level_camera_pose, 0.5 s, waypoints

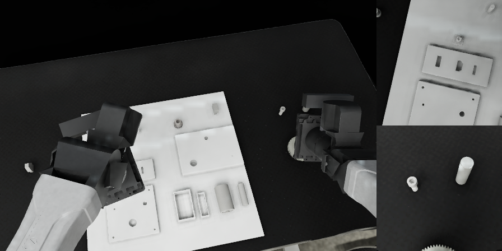R 272 722 312, 1 76 65, 100 0 -2, 30. L -132 623 169, -17 94 30, 92 4 40, 43. Camera 763, 0 89 46, 100 0 0
R568680328501576565600500498030 L467656292483594530592504540043

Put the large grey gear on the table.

R568684327500576564600500500000 L473651292484594530589500546042
